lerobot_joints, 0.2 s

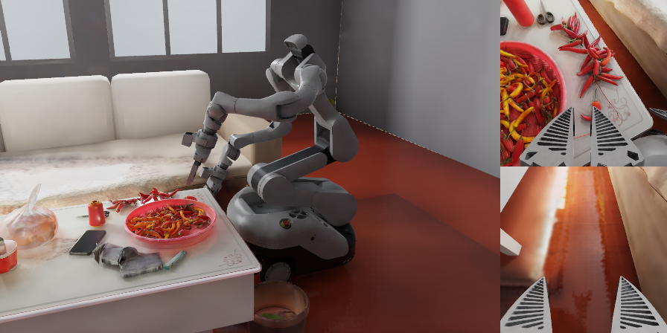R joints -67 0 -1 -102 -1 -54 0, 436 -228 -184, 51 0 -86, 2 -100 2, 119. L joints -21 52 77 -101 -120 60 46, 567 136 117, 34 -16 -93, -44 -90 0, 30. Base. Camera 948 1907 836, -33 -88 -34, -94 35 0
{"right_j1.pos": -67.2, "right_j2.pos": -0.5, "right_j3.pos": -0.9, "right_j4.pos": -101.8, "right_j5.pos": -0.9, "right_j6.pos": -53.7, "right_j7.pos": 0.2, "right_grip.pos": 99, "left_j1.pos": -21.4, "left_j2.pos": 52.2, "left_j3.pos": 77.3, "left_j4.pos": -100.9, "left_j5.pos": -120.3, "left_j6.pos": 59.8, "left_j7.pos": 46.4, "left_grip.pos": 25, "forward.pos": 0.0, "left.pos": 0.0, "turn_left.pos": 0.0}

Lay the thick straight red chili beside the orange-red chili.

{"right_j1.pos": -67.2, "right_j2.pos": -0.5, "right_j3.pos": -0.9, "right_j4.pos": -101.8, "right_j5.pos": -0.9, "right_j6.pos": -53.7, "right_j7.pos": 0.2, "right_grip.pos": 99, "left_j1.pos": -21.5, "left_j2.pos": 52.3, "left_j3.pos": 77.3, "left_j4.pos": -101.0, "left_j5.pos": -120.5, "left_j6.pos": 59.9, "left_j7.pos": 46.3, "left_grip.pos": 26, "forward.pos": -0.1, "left.pos": 0.2, "turn_left.pos": 0.0}
